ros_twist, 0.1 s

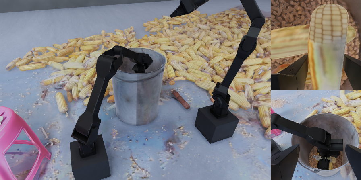R 193 -127 580, 47 66 -59, 75 -65 -13, 61. L 284 -24 127, 2 -13 -99, -77 -64 6, 40. Camera -523 302 761, 78 -27 -57, -34 -94 -1

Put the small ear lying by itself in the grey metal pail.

right_twist: {linear: {x: 0.000, y: 0.000, z: 0.000}, angular: {x: 0.00, y: 0.00, z: 0.00}}
right_gripper: {position: 0.062}
left_twist: {linear: {x: -0.002, y: -0.001, z: -0.032}, angular: {x: 0.00, y: 0.00, z: 0.00}}
left_gripper: {position: 0.000}
